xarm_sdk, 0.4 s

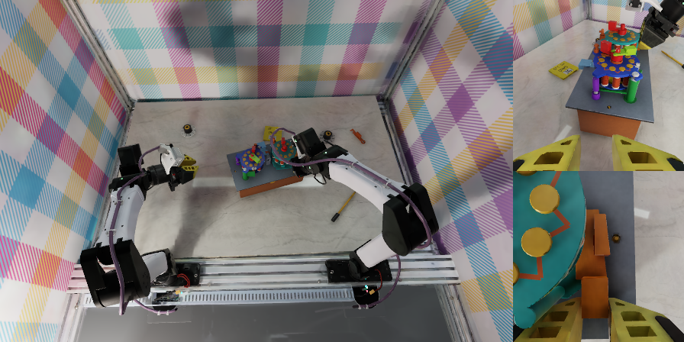R 334 -139 120, 48 11 -87, 27 -96 3, 16. L 288 209 212, 44 -84 -31, -88 -47 1, 20. Camera -162 21 959, 49 -1 -87, -2 -100 -1
right.set_servo_cartesian([334.2, -138.9, 119.7, 178.2, -29.6, 16.7])
right.set_gripper_position(134)
left.set_servo_cartesian([287.6, 209.3, 211.9, 179.0, -72.1, -61.1])
left.set_gripper_position(167)

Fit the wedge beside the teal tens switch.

right.set_servo_cartesian([334.4, -138.9, 119.6, 178.0, -29.6, 17.1])
right.set_gripper_position(239)
left.set_gripper_position(163)
